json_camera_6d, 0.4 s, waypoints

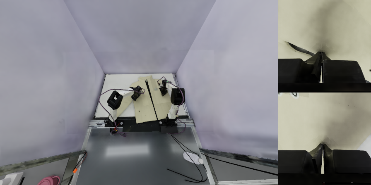R 319 36 1061, -1 40 92, 95 -27 13, 0. L -57 101 1030, 11 40 91, 72 60 -35, 0. Camera 959, -1 -51 -86
{"right": {"position": [0.319, 0.036, 1.061], "rotation": [-0.297, -0.878, 0.376, 0.955, -0.268, 0.130], "gripper": 0.000}, "left": {"position": [-0.057, 0.101, 1.030], "rotation": [0.690, -0.691, 0.216, 0.715, 0.604, -0.352], "gripper": 0.000}}

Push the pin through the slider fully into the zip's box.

{"right": {"position": [0.313, 0.004, 1.076], "rotation": [-0.281, -0.918, 0.279, 0.959, -0.260, 0.112], "gripper": 0.000}, "left": {"position": [-0.046, 0.061, 1.049], "rotation": [0.690, -0.714, 0.122, 0.705, 0.624, -0.336], "gripper": 0.000}}
